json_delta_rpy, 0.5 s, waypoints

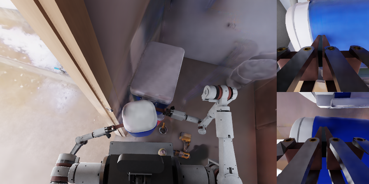R 398 -111 759, 26 96 3, 2 3 -100, 0. L 281 133 751, 30 -94 16, 12 -13 -98, 0. Camera 41 -2 1716, 46 3 -89, 2 -100 -2

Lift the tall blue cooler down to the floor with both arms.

{"right": {"position": {"x": -3.0, "y": 3.4, "z": -4.1}, "rotation": {"roll": 0.3, "pitch": -0.3, "yaw": 0.1}}, "left": {"position": {"x": 0.4, "y": 0.4, "z": -3.9}, "rotation": {"roll": 1.2, "pitch": 0.2, "yaw": 0.1}}}
